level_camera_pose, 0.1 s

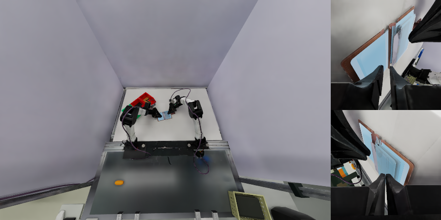R 39 928 518, -79 58 -20, 56 82 14, 0. L -51 933 480, 81 56 17, 54 -83 15, 13. Camera 954, 0 86 51, 100 0 0
R510732379421558480556582514000 L487733370581556517554417515013

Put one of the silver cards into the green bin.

R512739379426564479562577515000 L486734371583552521550414514013
